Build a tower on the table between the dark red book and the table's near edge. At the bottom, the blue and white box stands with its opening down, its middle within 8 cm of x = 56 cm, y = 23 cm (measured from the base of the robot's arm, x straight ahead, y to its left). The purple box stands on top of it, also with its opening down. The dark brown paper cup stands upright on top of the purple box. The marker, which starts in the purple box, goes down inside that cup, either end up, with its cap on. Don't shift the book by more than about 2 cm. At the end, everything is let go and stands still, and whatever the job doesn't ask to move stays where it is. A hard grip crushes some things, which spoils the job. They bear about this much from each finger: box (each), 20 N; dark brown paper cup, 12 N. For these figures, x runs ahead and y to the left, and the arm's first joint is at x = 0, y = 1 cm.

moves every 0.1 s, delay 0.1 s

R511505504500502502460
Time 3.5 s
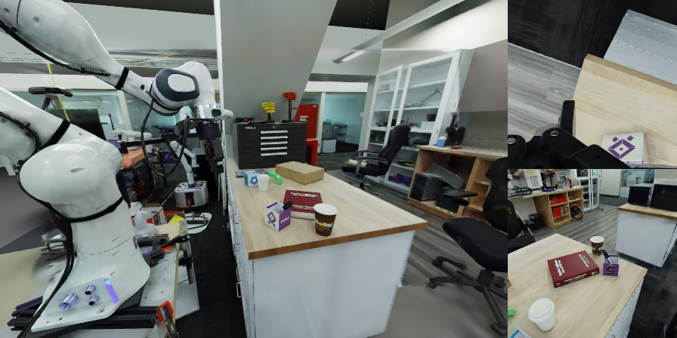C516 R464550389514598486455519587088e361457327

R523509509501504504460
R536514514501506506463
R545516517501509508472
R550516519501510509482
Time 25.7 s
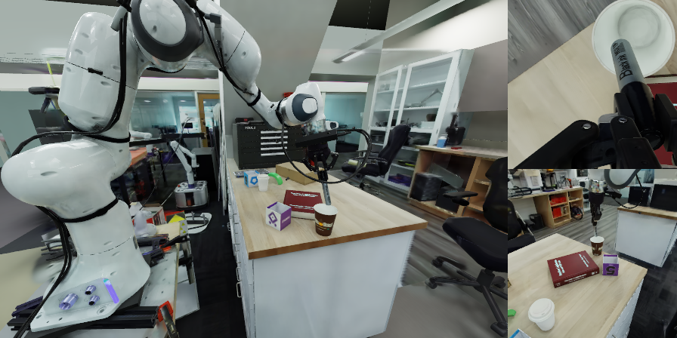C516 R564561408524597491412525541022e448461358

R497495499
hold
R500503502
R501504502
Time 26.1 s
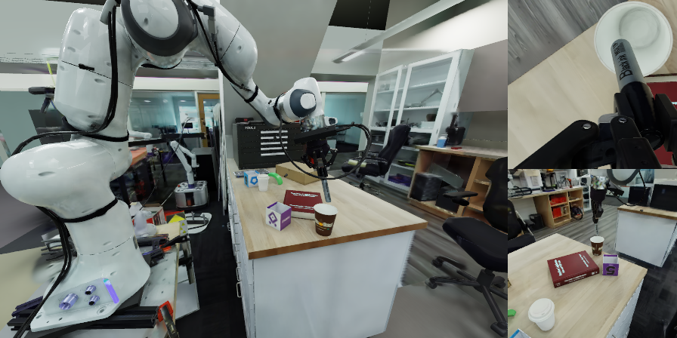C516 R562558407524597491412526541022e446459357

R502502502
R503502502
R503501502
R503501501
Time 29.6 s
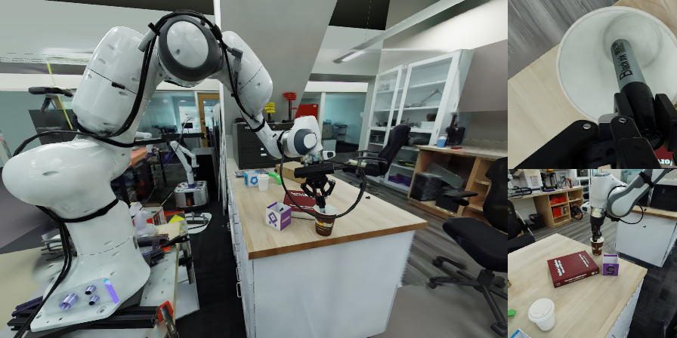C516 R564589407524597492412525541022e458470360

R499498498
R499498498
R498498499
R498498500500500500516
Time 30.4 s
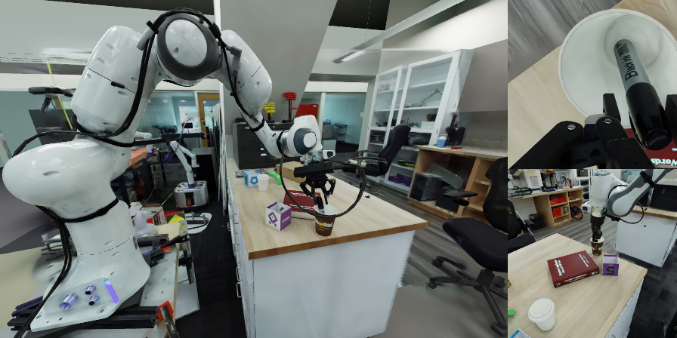C516 R564588407524597492413525541038e457469360

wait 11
R500487500
R500474500
R492461501502502504491
R482452501504504508491
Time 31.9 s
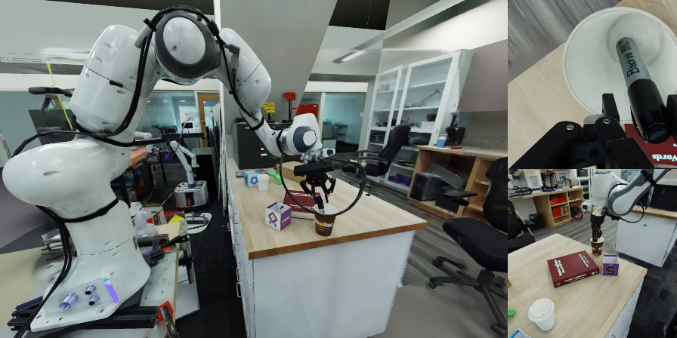C516 R564585407525596492413526542038e456468360

R468462502507507514493
R459475502510508518500
R453489501512510520500
R450499501513510522500
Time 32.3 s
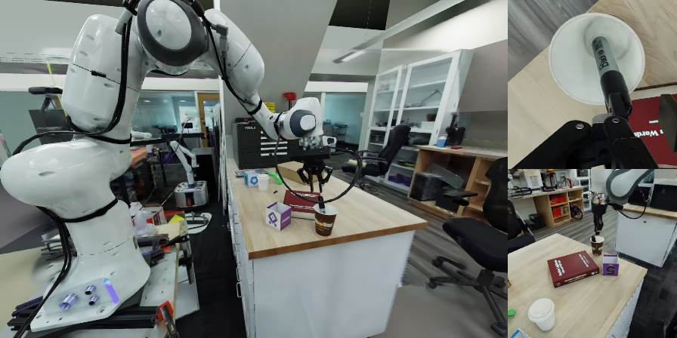C516 R556575408514599496415514551029e451463358

R448506501514510522500
R448509502515510522500
R453516503513509519500
R460519503512507516500
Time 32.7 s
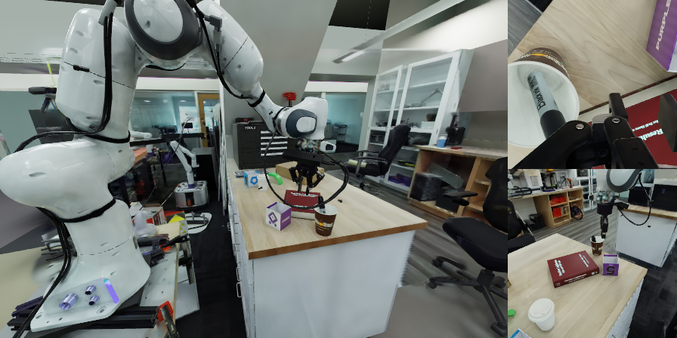C516 R543577408494599508423490562029e450461354

R466519503510505513500
R472517504509504511500
R479514505508503509500
R485512505507502507500
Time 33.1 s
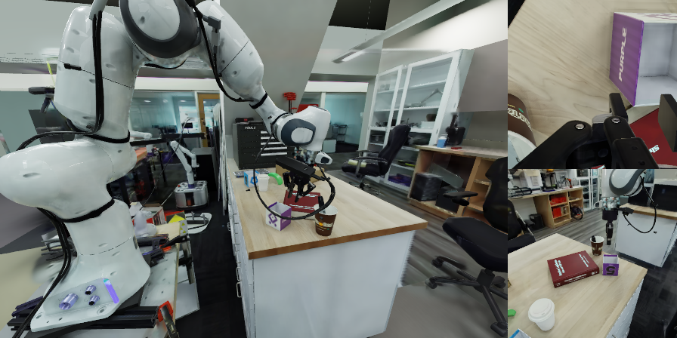C516 R533583408483597516430476567029e450461353

R490510506506501506500
R493509506506500505500
R494508506506500504500
R495508506506500504500
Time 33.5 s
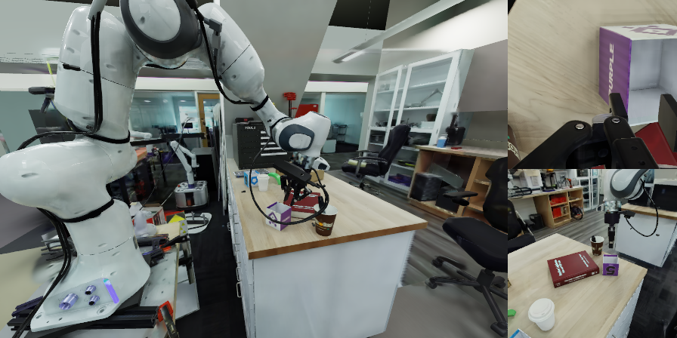C516 R530587408479596519433472569029e451461352

R495508506506500504500
R496507506506500503500
R498505506506499502500
R500502506506499502500
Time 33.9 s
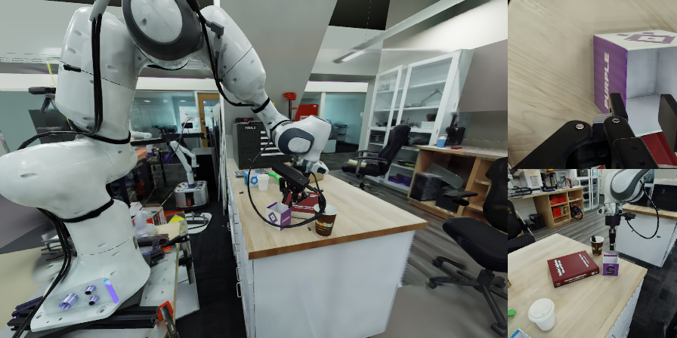C516 R528589408476595520435469570029e452462352

R502501507505499501500
R502500507505499501500
R502500507505498501500
R503500505504499500500
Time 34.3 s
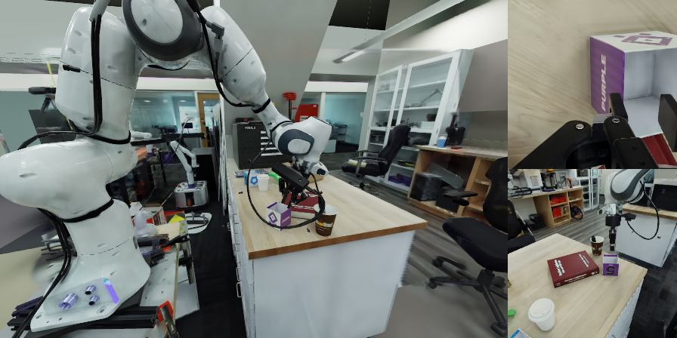C516 R527589408475594522435467569029e452462351

R503500503
R504500502
R503500503
R503500502
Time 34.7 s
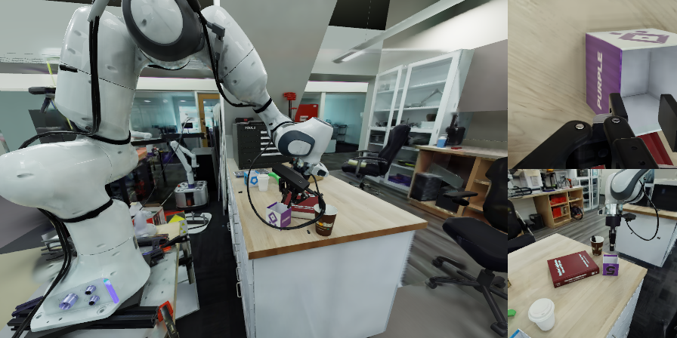C516 R527589409475594524435465567029e452462351

R502500502
hold
hold
hold
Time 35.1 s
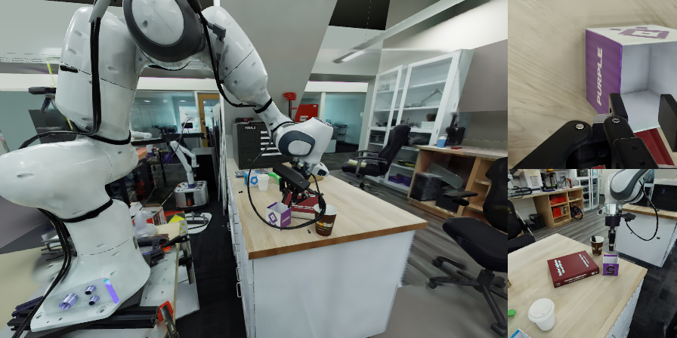C516 R528589409475594525435465567029e453463351

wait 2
R500511501500499500500
R500519502500498500500
R500522502
R499524502
R499521502
R500518501
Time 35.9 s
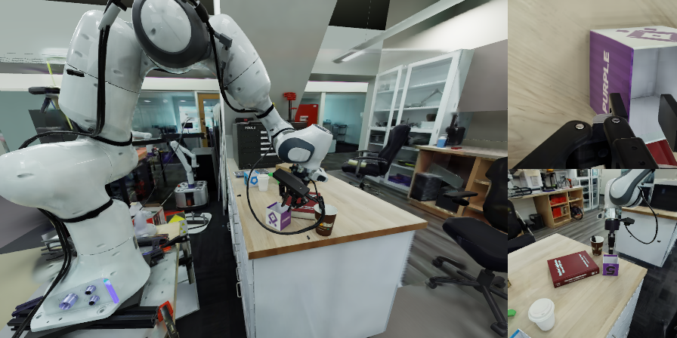C516 R528595410475593525435464567029e456465351

R500512500
R501510499
R501509499
R501509499
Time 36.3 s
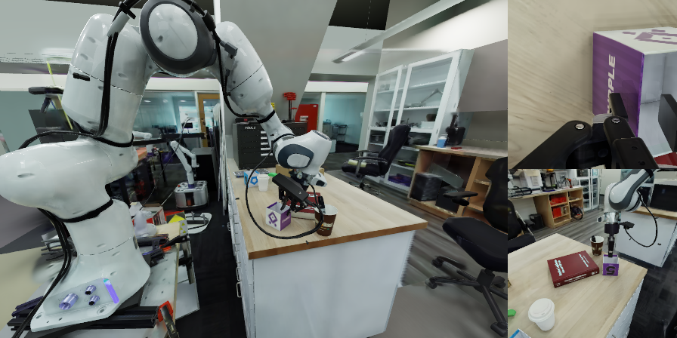C516 R527599411474593526435463567029e458467351

R500511499
R500511498498498500500
R500509498498498500500
R501506497498498499479
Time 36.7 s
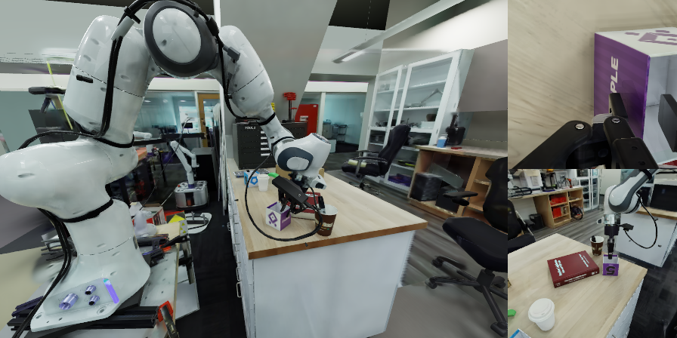C516 R527602411474593526435463567029e459468351

R502504496498498499479
R501502496498498499481
R501502496497498499491
R501502496497498499500
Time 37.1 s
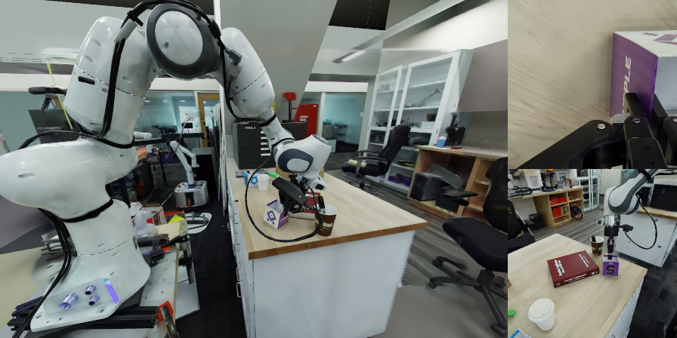C516 R527602411474593526435463566008e459469351

R501502496
R500501497
hold
hold
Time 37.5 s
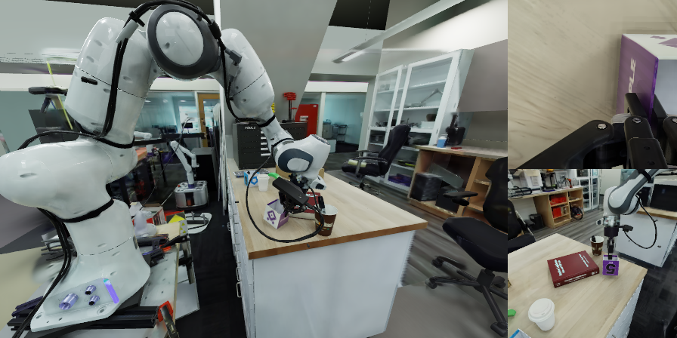C516 R527603411474594524433465566008e459469352

hold
hold
hold
hold
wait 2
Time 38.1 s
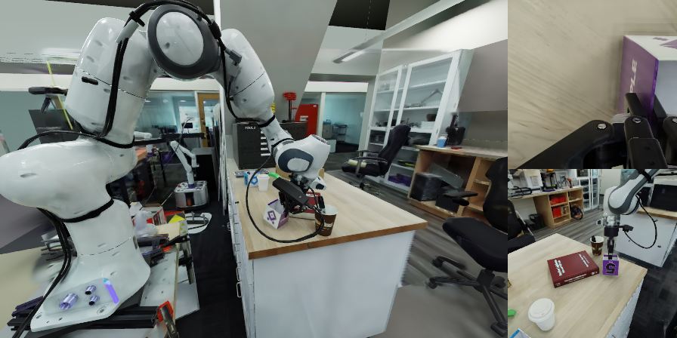C516 R527603410474594524433465566008e459469352

R498498502503500503500
R497498503506500505500
R495497504509500509500
R495497506512500512500
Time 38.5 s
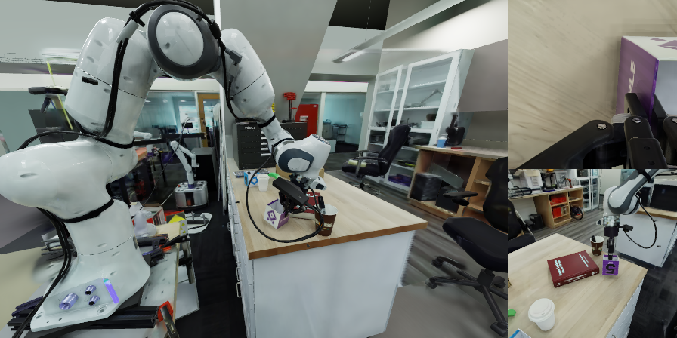C516 R527603410473593524434464566008e460469352

R495494508515499513500
R496492510516499512500
R497482510513499509500
R497472511510499505500
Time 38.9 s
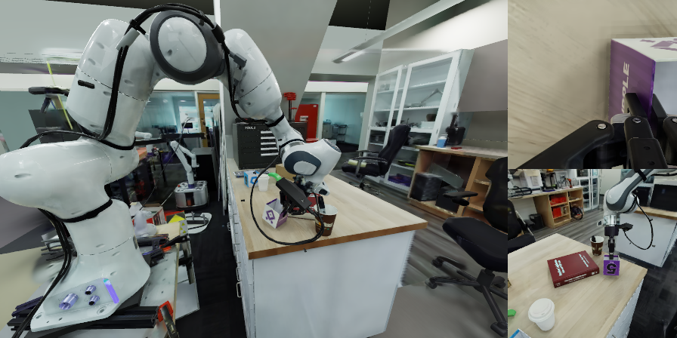C516 R525602410463587532440452563008e462471349

R498474510508499503500
R497480509506499502500
R495486505505499501500
R495489503505499501500
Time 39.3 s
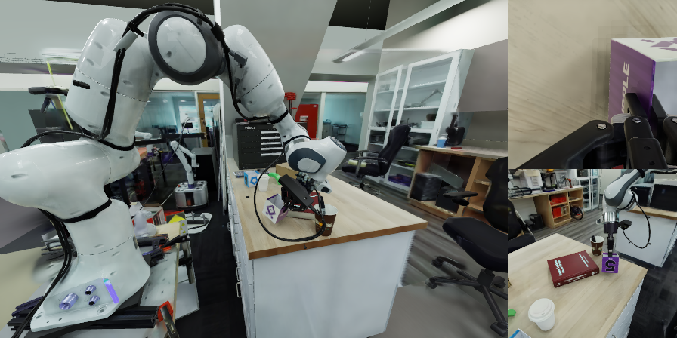C516 R526598412461585535441448561008e463472348

R495490503504499501500
R495490503504499501500
R495491501504499501500
R496494500
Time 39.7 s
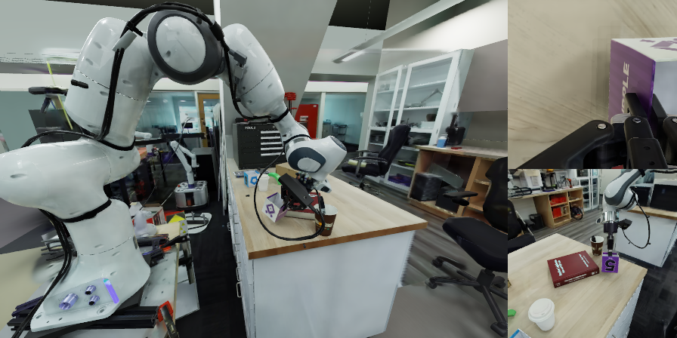C516 R525596413460584537441446560008e463471347

R497497499
R497500499
R497501499
R497502500
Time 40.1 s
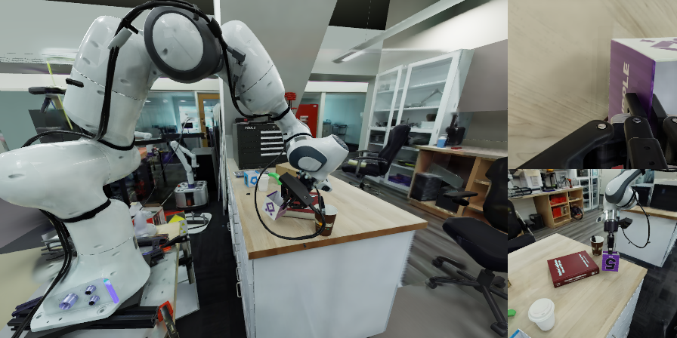C516 R525595413460583539441444558008e462471347

R498501500
hold
hold
hold
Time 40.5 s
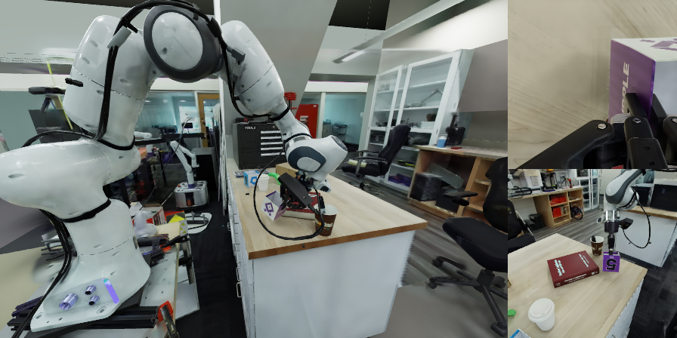C516 R524595413459583538441444558008e462471347

R502501500
R502501500
R502501500
R502501500
R502501500
R502501500
R501502497502503501500
R500503494504506504500
R498505488508511507500
R497507483511514509500
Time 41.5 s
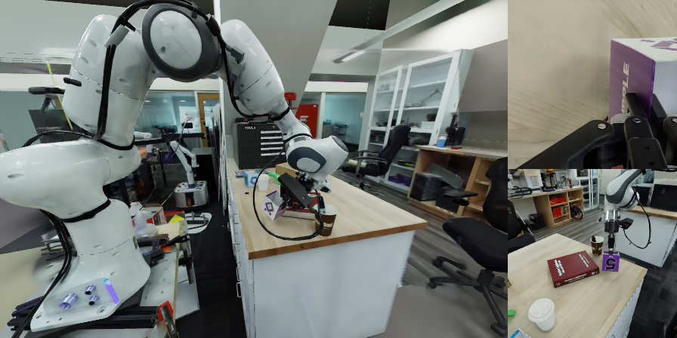C516 R524595413460581542444442560008e462471345

R497512482512514509500
R497517484512512509500
R498523491509508507500
R500528498506504504500
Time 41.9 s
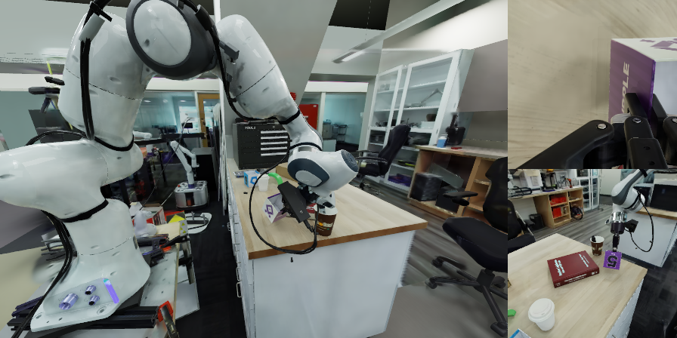C516 R524597406460574555458432560008e463471340

R504527500504501502500
R508525499
R512523496
R515521493
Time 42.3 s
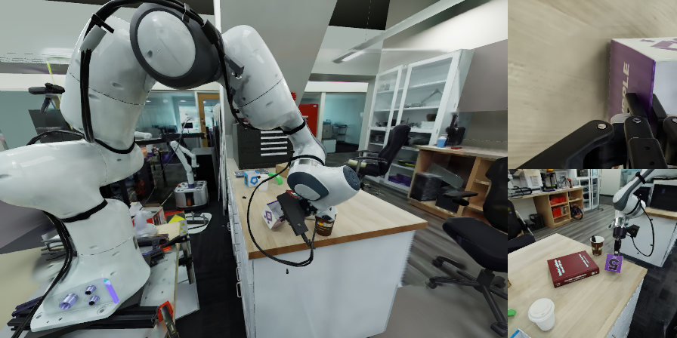C516 R523604404460571558461430560008e466475337

R514518493
R513518494501499501506
R511518496501499501506
R510517496500498501505
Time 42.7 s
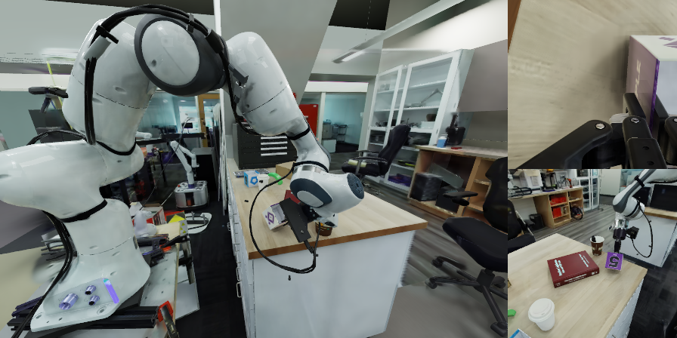C516 R525607402461570559462429559012e468478336

R509515497
R509515496500498500507
R509514495500498500507
R509515494500497500507
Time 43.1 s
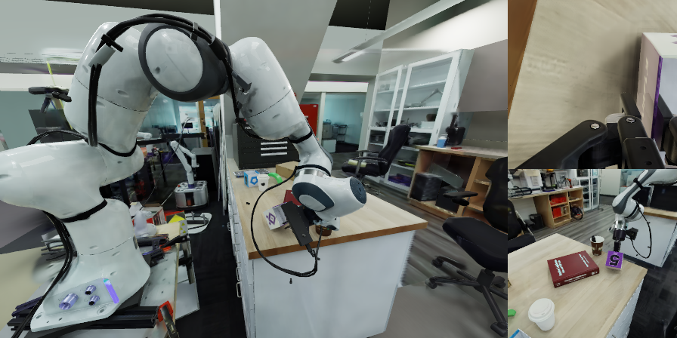C516 R526609401461570560463429559018e469480336

R508514495
R507513496
R506511498
R505510499
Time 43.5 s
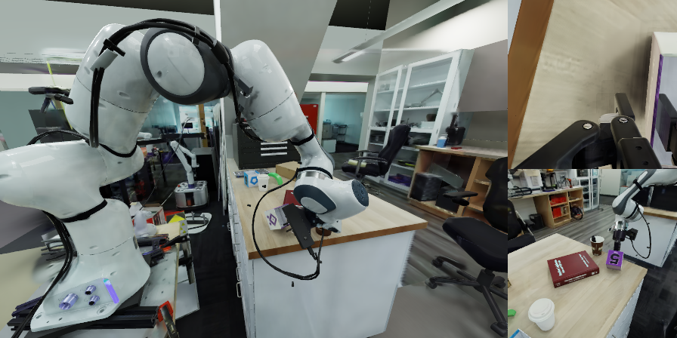C516 R527611400461570559462429559022e470481336

R505509499
R504509499
R503507500
R502505501
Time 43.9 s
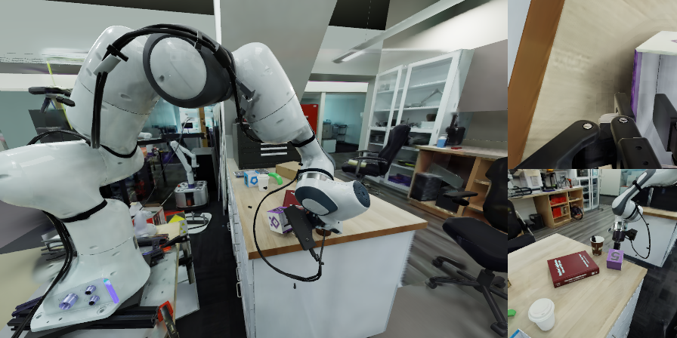C516 R528612399461571559461429559022e471482335

R500502501
hold
R499497501
R499497501
